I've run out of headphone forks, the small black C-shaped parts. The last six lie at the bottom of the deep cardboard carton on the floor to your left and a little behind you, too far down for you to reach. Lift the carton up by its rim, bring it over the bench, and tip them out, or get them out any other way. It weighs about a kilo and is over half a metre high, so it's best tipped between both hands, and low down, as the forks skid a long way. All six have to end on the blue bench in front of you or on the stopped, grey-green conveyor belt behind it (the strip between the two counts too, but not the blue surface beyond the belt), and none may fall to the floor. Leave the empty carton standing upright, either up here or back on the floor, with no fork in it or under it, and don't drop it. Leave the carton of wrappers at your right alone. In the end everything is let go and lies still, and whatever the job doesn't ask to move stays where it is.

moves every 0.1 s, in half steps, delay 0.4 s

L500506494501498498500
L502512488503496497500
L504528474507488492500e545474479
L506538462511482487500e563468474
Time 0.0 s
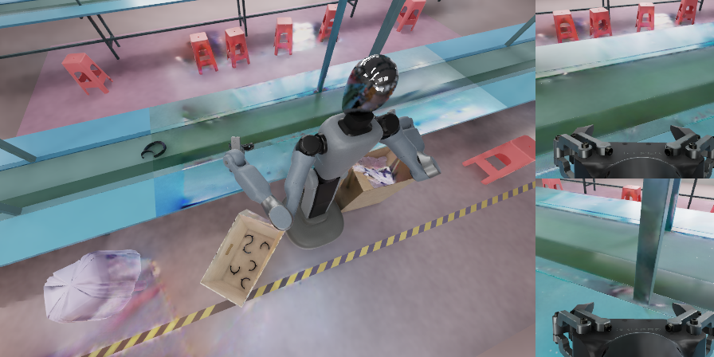C562 R673758511446556563575497566103e707711373 L460725433502559581600500498104e515693302

L514554439509474478500
L516554432512466470500
L517546430509458465500e606482484
L516536432507454460500e599462488
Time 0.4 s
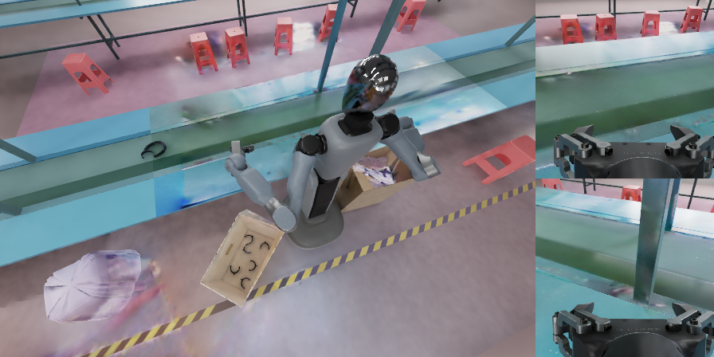C562 R673758511446556563575497566103e707711373 L460728430499556583600496504104e521692300

L516532432498452460500
L514528437496450461500
L510524449493450462500e565458500
L503528453491450463500e542444499
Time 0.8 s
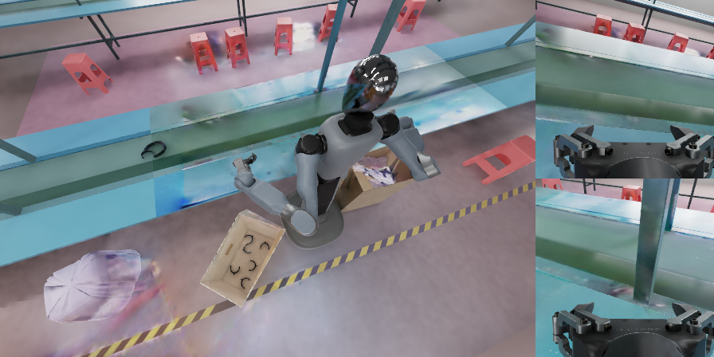C562 R673758511446556563575497566103e707711373 L462738416488551585592473529104e542690297

L505542447486450466500
L501548446485450468500
L499554439485452468500e497442495
L498558430485452470500e475418492
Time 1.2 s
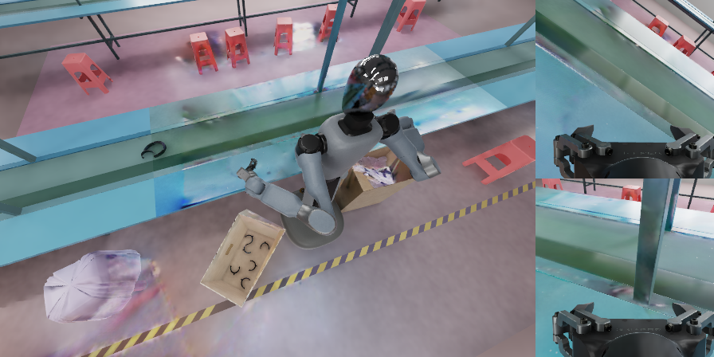C562 R673758511446556563575497566103e707711373 L463743403473558576564452560104e557684296

L504570404483454469500
L506570399486458472500
L503572381487462475500e481436500
L506570373488466477500e474428502
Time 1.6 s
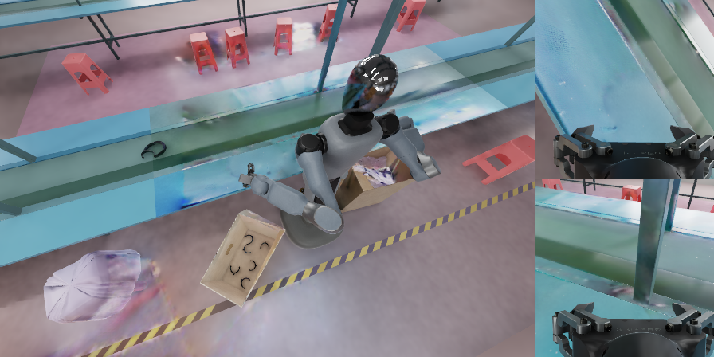C562 R673758511446556563575497566103e707711373 L461753390463573558524448582104e561676296

L512570361487470477500
L513568363488470479500
L516564360489472482500
L521562359491472482500e487474502
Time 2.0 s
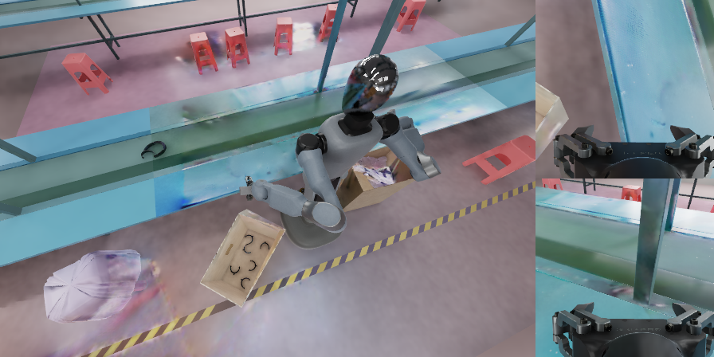C562 R673758511446556563575497566103e707711373 L463769367465585538487455588104e558664296

L523558358491472482500e480472502
L528558358487472483500
L531554359489472484500
L535554362489472484500
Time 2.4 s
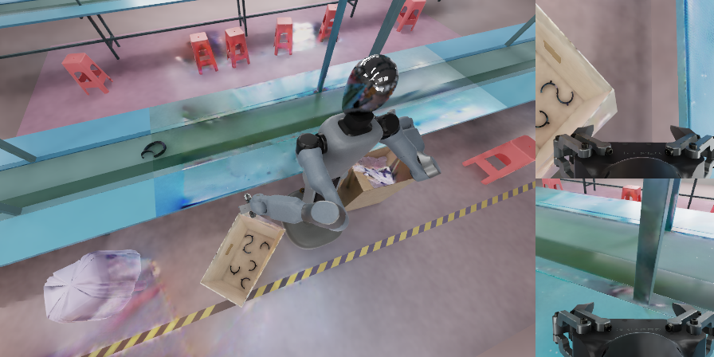C562 R673758511446556563575497566103e707711373 L466780344470591527466463587104e557659296

L537552361488470486500e480500498
L540550364488470486500e476502496
L544546359486472485500
L544546359485472487500
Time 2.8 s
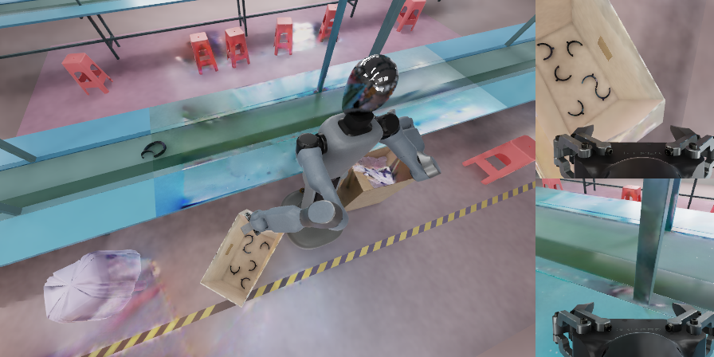C562 R673758511446556563575497566103e707711373 L471791317477596515446474580104e555657296

L542544373487472487500
L539538382489474488500e472524495
L527530404490480491500e472520497
L523524417492486491500
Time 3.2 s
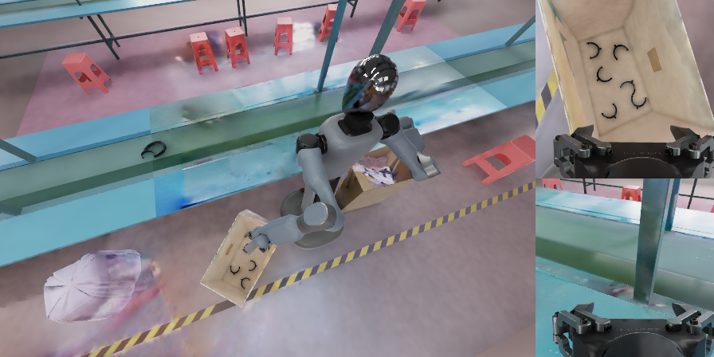C562 R673758511446556563575497566103e707711373 L479800290485599503429487569104e551659296

L517518447496490494500
L510510463495492496500
L505506485
L499504496
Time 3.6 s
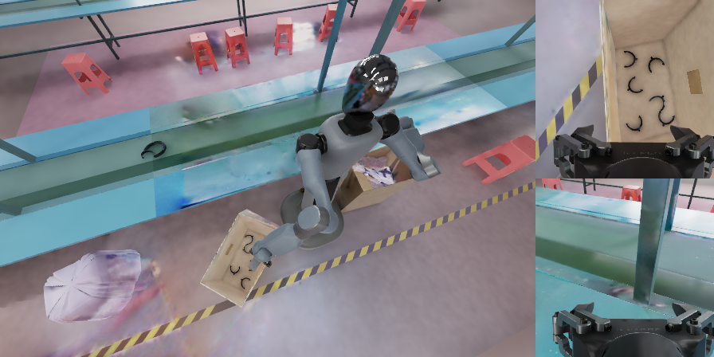C562 R673758511446556563575497566103e707711373 L486807269493600495418497558104e547663295

hold
hold
hold
hold
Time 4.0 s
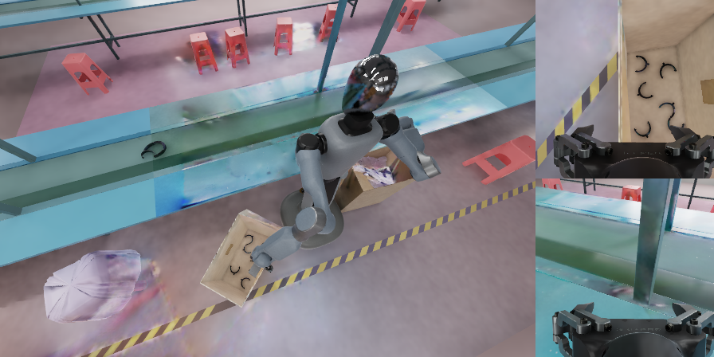C562 R673758511446556563575497566103e707711373 L488809263495600492416500554104e546666295

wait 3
L500512500500500500494
L502522501500500500494
L509548505502500501490
L515568507502500501494
L527592515500498500491
L534602519500498500494
L530612518502498501490e484580510
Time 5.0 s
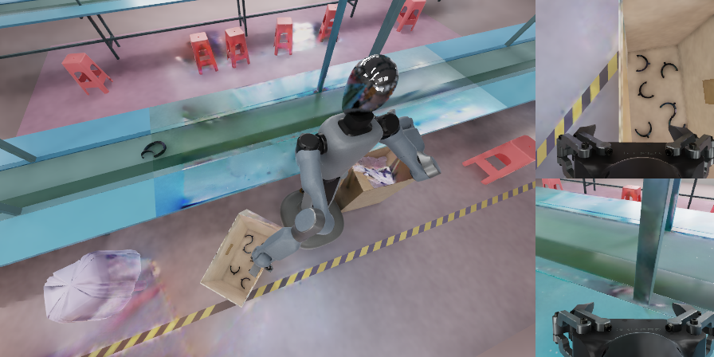C562 R673758511446556563575497566103e707711373 L489814263495600492416500554097e545671295

L522612505500498500493e476586515
L506602494498500499490
L501594492500500500494
L497576489500500500491
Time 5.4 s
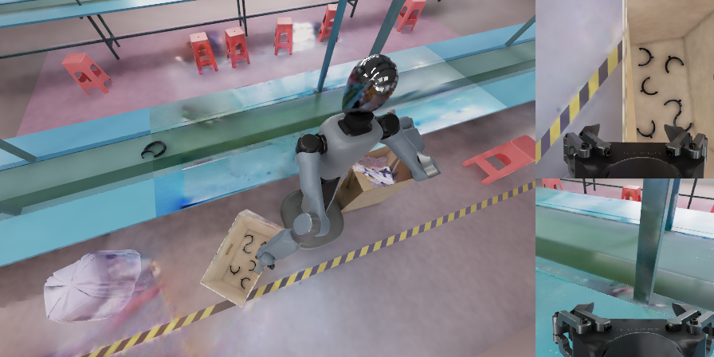C562 R673758511446556563575497566103e707711373 L494834267495600493415500553087e544685296

L500560487498498499494
L499538489498498499491
L500524494500500500493
L499510496500500500460
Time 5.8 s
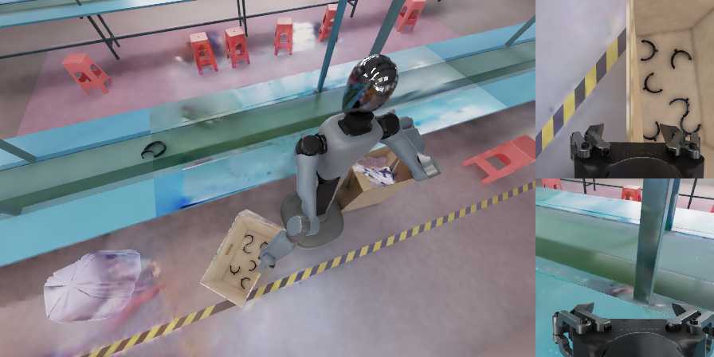C562 R673758511446556563575497566103e707711373 L495853267495600493416500554077e539700300

L501504498500500500460
L500500500500500500460
L500500500500500500461
L506498496500500500472
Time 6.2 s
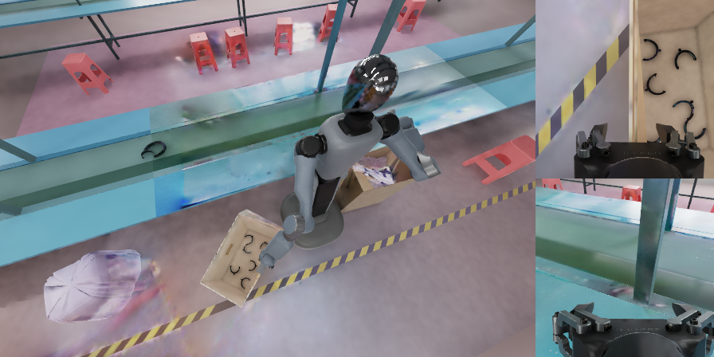C562 R673758511446556563575497566103e707711373 L495859266495600493416500553063e537708303

L506498496500500500481
L505498497500500500481
L503498497500500500482
L503498497
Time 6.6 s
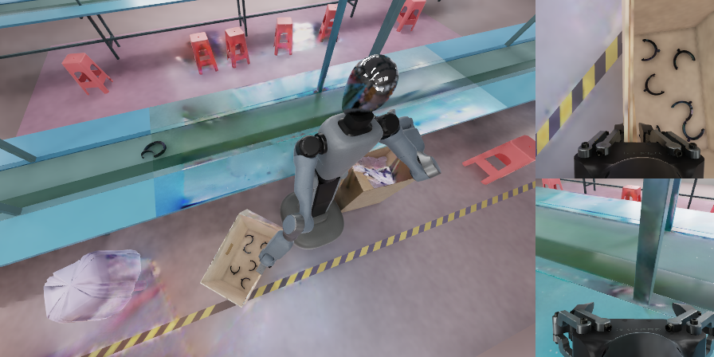C562 R673758511446556563575497566103e707711373 L494859266495600493416500553019e536708303

hold
hold
hold
hold
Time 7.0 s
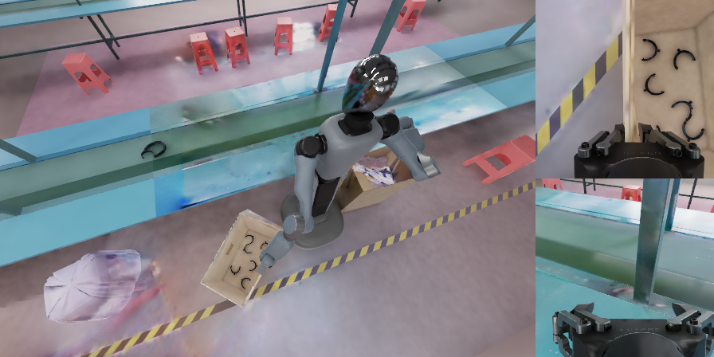C562 R673758511446556563575497566103e707711373 L495859266495600493415500553019e537708303

hold
R497498495503500499500 L490492499498500499490
R495496490504498499500 L480486498499502497490
R484492478511496497500 L454466498497506497490
R478488470518494495500 L433452499496508499490
R462482462525492494500 L406428503496516499490
R451478463530492493500 L394410508499522497490
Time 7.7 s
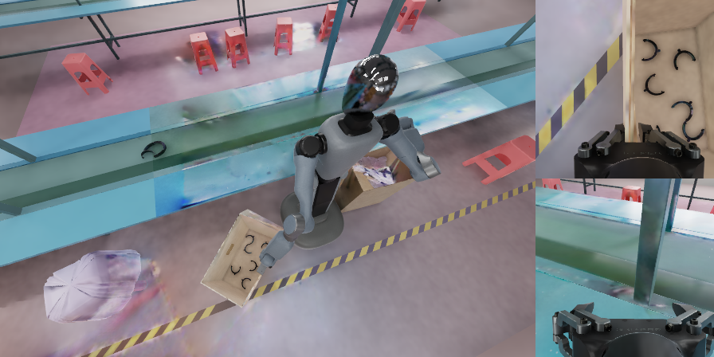C562 R673758510446555564575497566103e706711372 L495858266496600492416501554019e536707302

R432472471534490492500 L391384511498532499490e433396485
R420468480537488491500 L403368506497540501480e439372486
R408464497537488489500 L445358495495550503478
R405460513537490489500 L478358491495554503478
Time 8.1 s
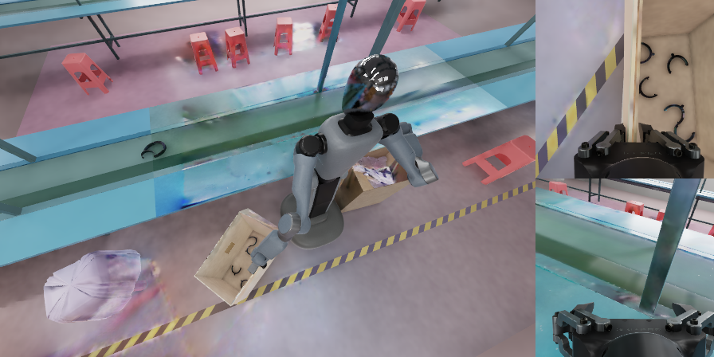C562 R667755504445547569571483568103e699711363 L483847264499599490421506561020e530698300

R400454528537490489500e494520511 L501364484496558501479
R400454537537490489500e509522524 L506370477496558501490
R398454542533490488500 L497376470495558503490
R400450549531494489500 L485378462493560502490
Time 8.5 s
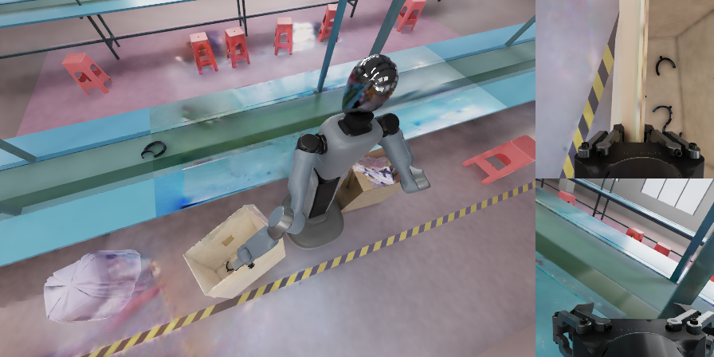C562 R650748503443531576563457565103e689715357 L467817263494599487447508585022e521671298

R402442556531496489500 L468382456491560501490
R401438558529496488500e515556576 L457384452491558501490e556468497
R404434561527498488500e522554593 L442380452489554503490
R405432559524498485500 L431376452488552504490
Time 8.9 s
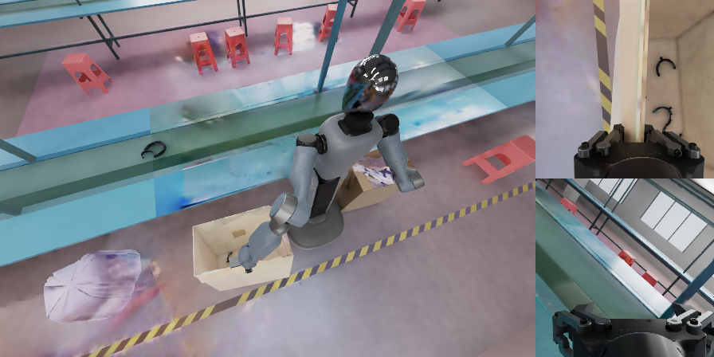C562 R631740512442518579554436555103e688723364 L468792257489599488489511599022e523649300

R409426559521498486500 L421370464487552506490e544498493
R411418559521498486500 L417362471487548508490e540502494
R413416560520498485500 L413358482486542510490
R416412559517498487500 L412354492486540510490
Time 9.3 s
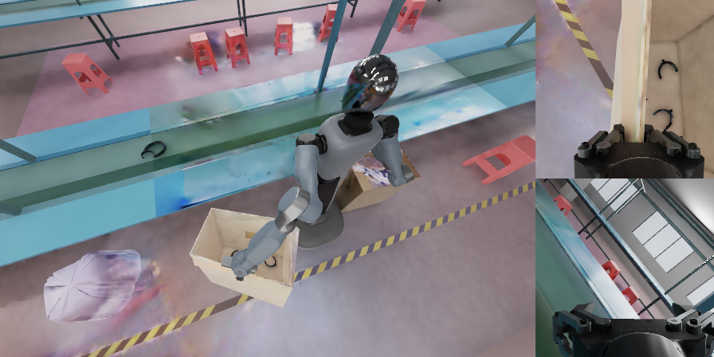C562 R615730523443511581548424544103e689734378 L461773250486598486527517595022e529642301

R422410559515498486500 L418348500486538512490e524502497
R424410559513500485500 L423342498485534514490e522506497
R430404559511500485494 L427340504486530518490
R431400557509500486494 L428340508486530518490
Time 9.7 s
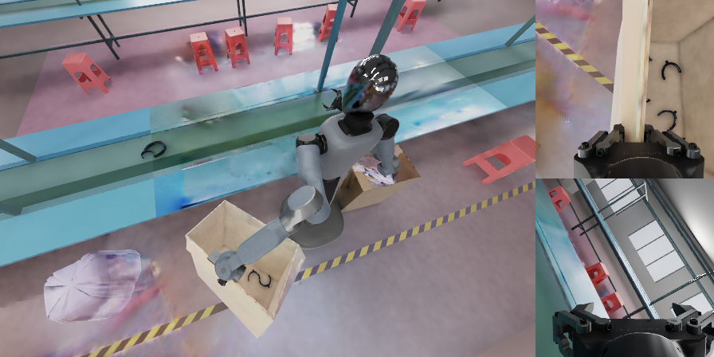C562 R598715535443506582538414533103e686745404 L446746246479596483558526577022e536641300

R438396560507500485494 L441334508483528520490e515504499
R439396558505500485500e419464652 L445330507484526524490e514508496
R449390559505500485500e408452640 L454330512485526527490
R447390554502500486500 L460332512485526527490
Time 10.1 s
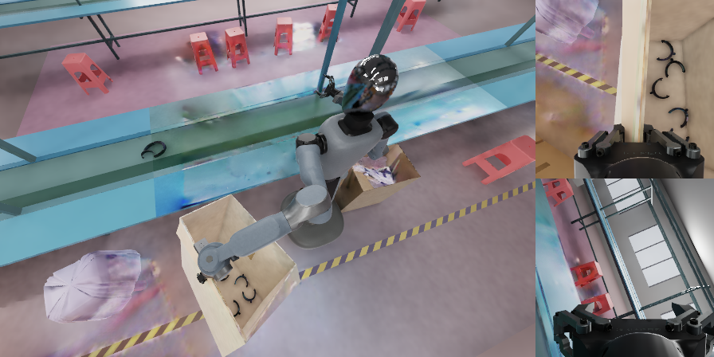C562 R582695549445507583527407526099e677746440 L431713248466592480574540554021e539640300

R455388555501502485500 L470330520486526531490e520504498
R454388552501500485500e411408612 L474330527487528534490e522510497
R458384551499502485494e409400597 L478340549490534537490
R457386547496502486494 L478352568493538540481
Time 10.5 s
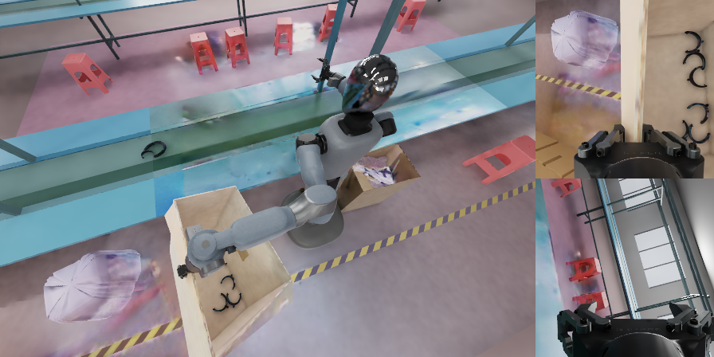C562 R572678558445511583518405524097e663738466 L422685250451584479577554535021e541640300

R465388541496502488494 L483376591500542540482
R469402538494502487500 L484394615504548539482e519544487
R476422530496502488500 L488426635506552533482e513552485
R480438523497502491500 L491444642508552532490
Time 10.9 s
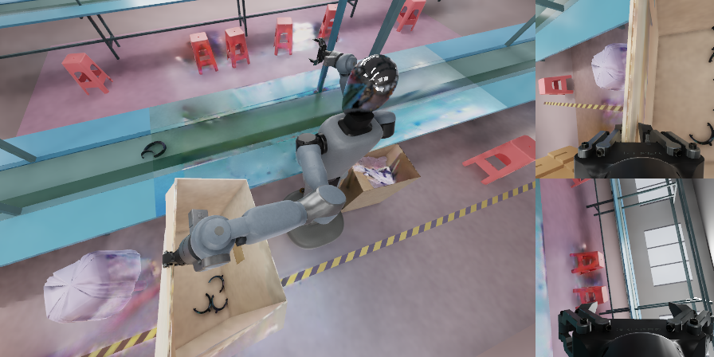C562 R563656568447518583507403525094e648719488 L418656258431571485570571513019e545641300

R487462515496502494500e498436518 L495458652510550528490
R491474508e508450513 L496462654510550527490
R500490506 L495472663512550523490e488534492
R499498504 L498476666512550521490e481532494
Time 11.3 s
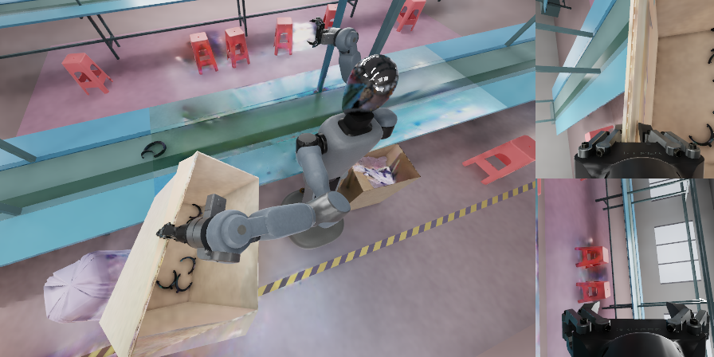C562 R557637574450524583500404528090e640697500 L416640281417555513554584493019e549648298

L499484664513548519490
Re514488502 L501488664513546517490
Re516488503 L502484667514544515490
R503498503 L505482672514544515490
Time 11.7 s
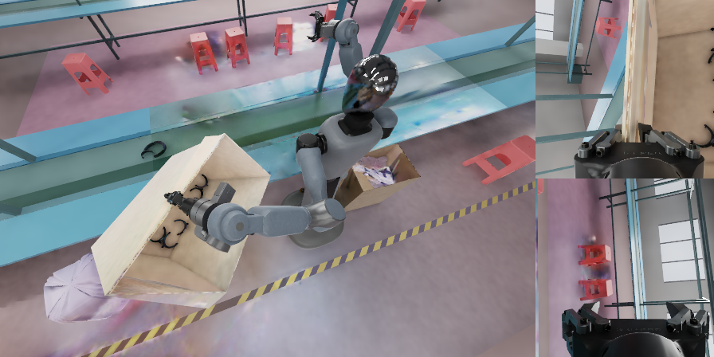C562 R556633575451526583498404529090e640689502 L415638316422542547537591480019e546657296

L507484673515544513490
L508484669515542511490
L510480669515540511490e411546515
L512478668516538509490e402548523
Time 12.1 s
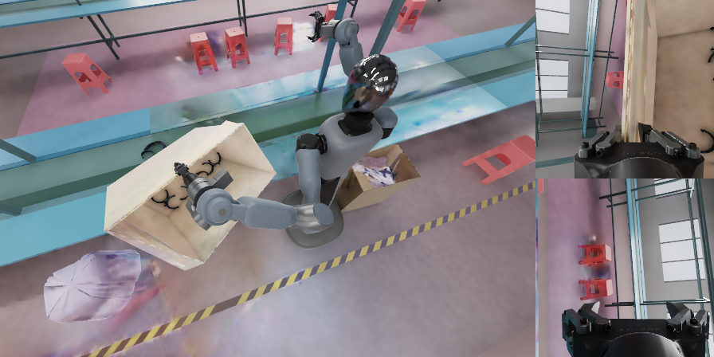C562 R556633576451526583498404529090e641688502 L414641348438535570524593474019e536664295

L514474669515536507490
Re512490502 L516472669515534507490
Re512490502 L517472668513530506490e398524547
L519472666511528504490e393524558
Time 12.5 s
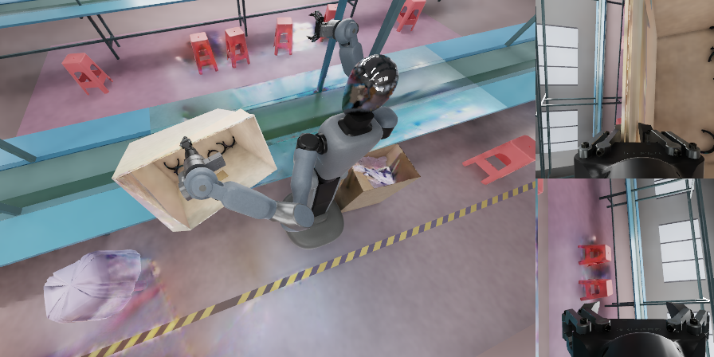C562 R555633576451526583498404529090e641688502 L415644378456531584515595472019e522669298

L522464665511526504490
L524458666511524504490
L524454666510522501490e397506589
L524452664508520501490e394514604
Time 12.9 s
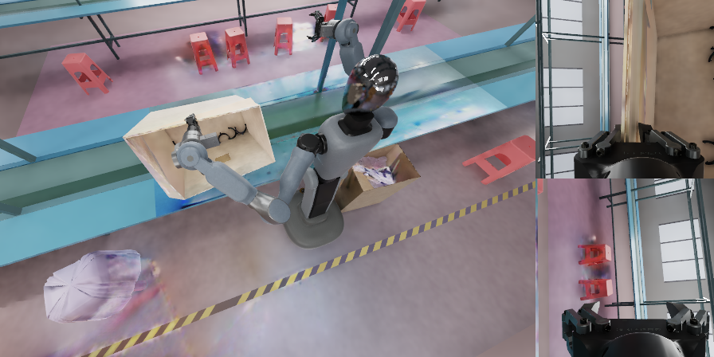C562 R556633576451526583498404529090e643687502 L416646412475529592508596472019e502672306

L528442660508516501490
L529438657508512501490
L533440656508510502490
L533442656506508502490e436496637
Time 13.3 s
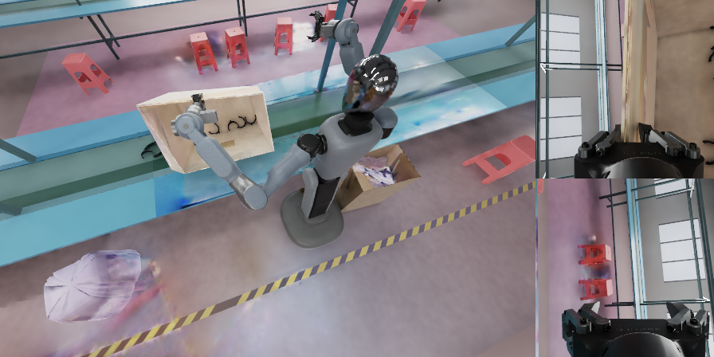C562 R555633576451527583498404529090e643687502 L420646450491531595503595469019e479672325

L538440655504508499490e448486641
L544434655506506500490
L549430653506502500490
L550434651506500500490
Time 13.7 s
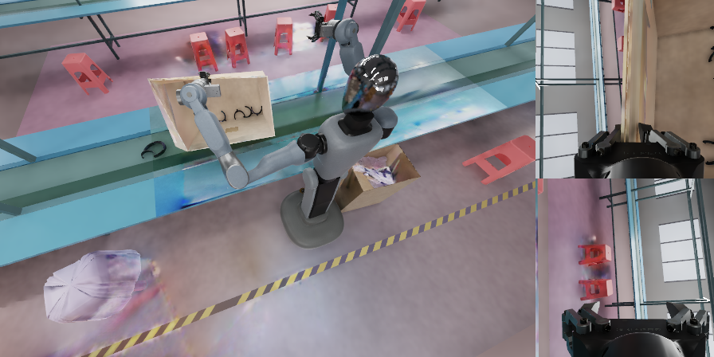C562 R556633576451526583498404529090e643687502 L425644479497534594500594466019e465672346

L561440648507500498490
L567444648507498498490
L577446645506496500490e518452613
L582448641508494501490e528450608
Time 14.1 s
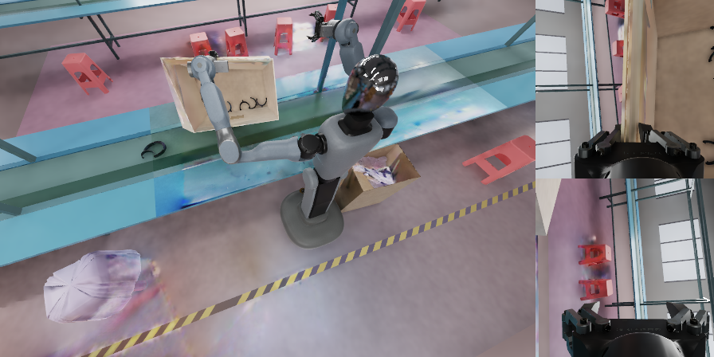C562 R556633576451526583498404529090e643687502 L434641516499539592500592461019e458666378

L594452632511492499490
L601456628511492499490
L611462616510492501490
L616468607508492501490
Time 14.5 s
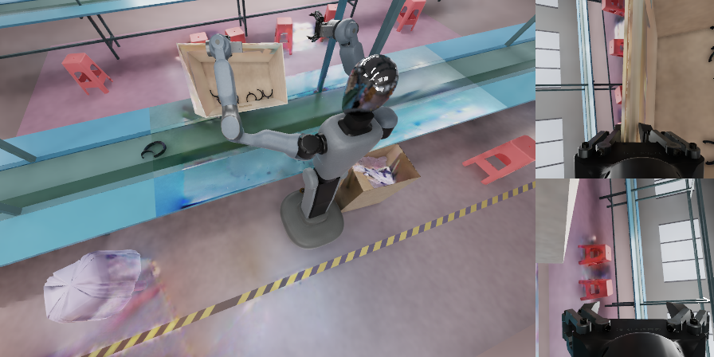C562 R556633576451526583498404529090e643687502 L449640546496542591502591458019e460660403

L604466587508494501490
L594466573510496501490
L571462553510496503490
L557460540510496503490e533472534
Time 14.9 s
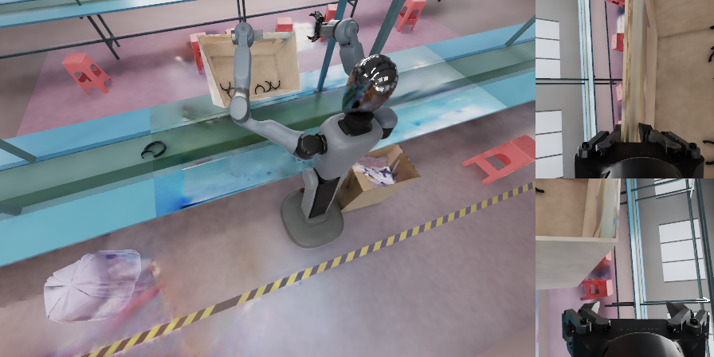C562 R556633576451526583498404529090e643687502 L467641568490542590505591458019e468655421

L534458524510496503490e522474518
L524448516511498504490
Re508494501 L508440507512500502490
Re508494501 L499440502512500502490
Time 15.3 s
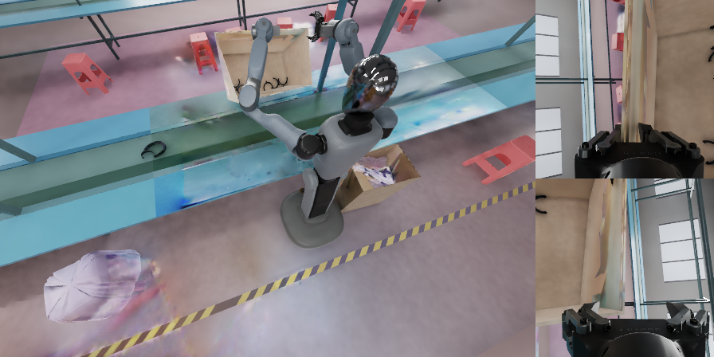C562 R556633576451526583498404529090e643687502 L487645582488543589507590458019e477652434

L498442499512500502490
L498442499512500502490
L498442499512500502490
L500444500510500501490
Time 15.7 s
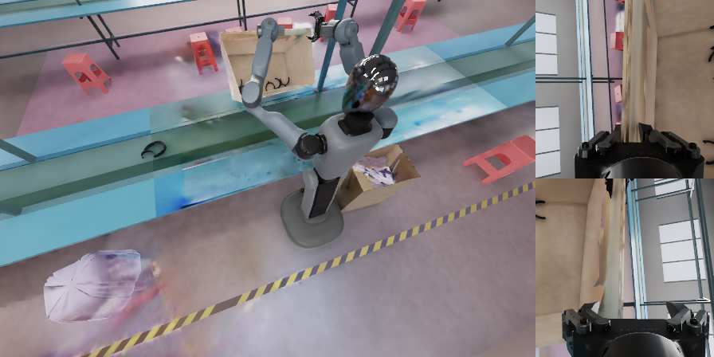C562 R555633576450527583498404530090e644686502 L490646584487543589506590458019e479651437

L503454499508500502490
L500474500
L500494500
hold
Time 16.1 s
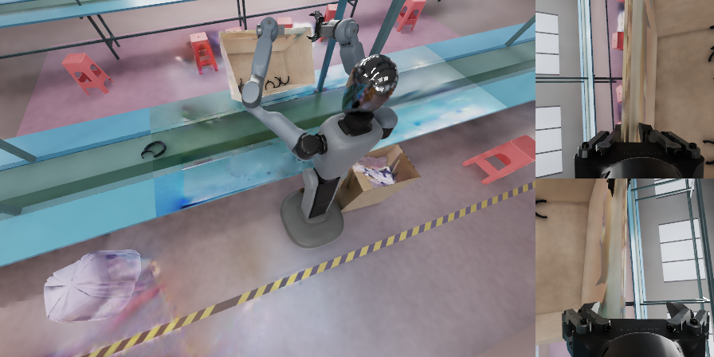C562 R556633576451526583498404529090e644686502 L490642584487540591506591460019e479650437

hold
hold
hold
R498504508499502497495
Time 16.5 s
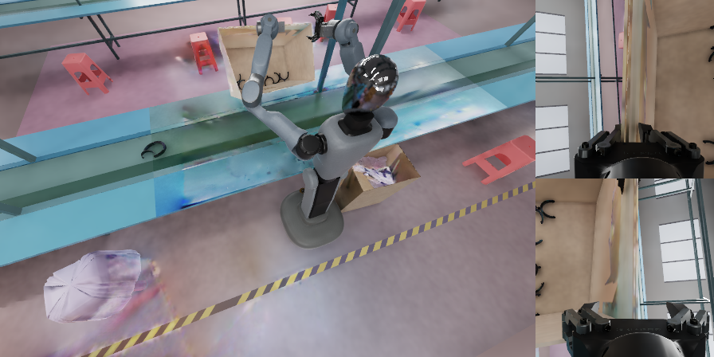C562 R556633576451526583498404529090e644685503 L490639584487539591505592462019e479649436

R494506513499504497495
R489508522495512496492
R483510526492518493495
R474514534489524490493
R473518544487528489500
R471524556492516493494
R476528566496506499500
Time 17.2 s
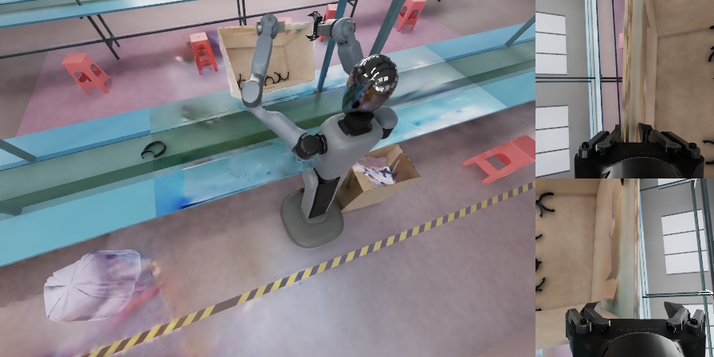C562 R554634580458530586498405533082e640681503 L490638584487539591505592462019e479649436

R486534561496502501493
R485530546496500499495
R490516530498500499493
R492512518
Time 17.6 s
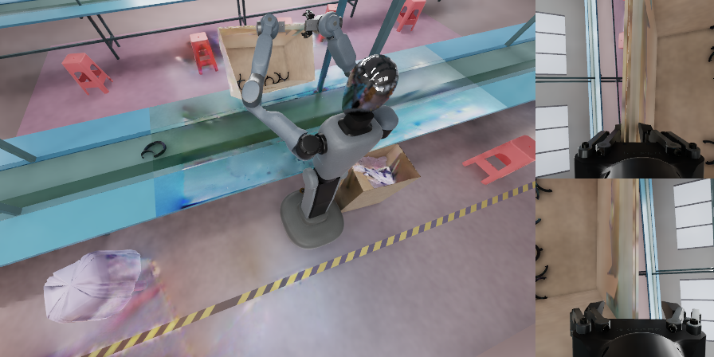C562 R549636588470536588498407537077e631674503 L490639584486539591505592462019e479649436

R494506506500500500460
R496504501500498500460
R496502499500498500460
R498500499500500500461
